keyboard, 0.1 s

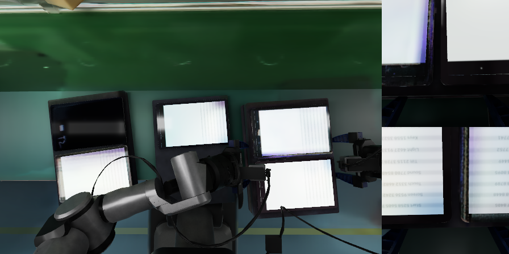R 475 672 -73, -28 96 -1, -7 0 100, 99. L 184 674 -93, 68 73 4, 7 0 -100, 99. Camera 734, -1 100 4, 100 1 0

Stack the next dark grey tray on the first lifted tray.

R> d2 r1 L> a3 r1
